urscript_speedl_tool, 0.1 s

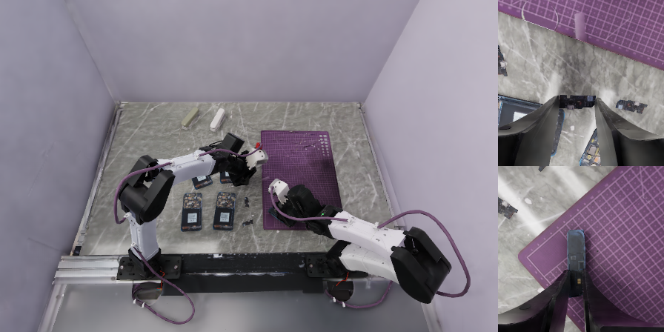R 133 920 359, -52 73 44, 64 0 77, 16. L 12 900 497, 63 76 18, 31 -3 -95, 41. Camera 954, 2 85 52, 100 -3 0

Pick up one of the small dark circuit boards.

speedl(in_tool([0.000, 0.000, 0.000, 0.00, 0.00, 0.00]), a=5) # right
rq_move(170) # right
speedl(in_tool([-0.193, 0.002, -0.204, 0.33, -0.01, -0.39]), a=5) # left
rq_move(150) # left
